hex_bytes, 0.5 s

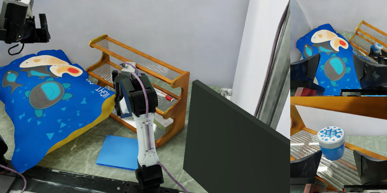R -57 851 1219, 21 -5 98, 98 0 -21, 88. L -410 574 1117, 10 30 95, 99 -5 -8, 88. Camera 1030, 0 61 79, 100 0 0

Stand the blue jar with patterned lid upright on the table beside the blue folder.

80580582F7E77F880F000800800800800800800000
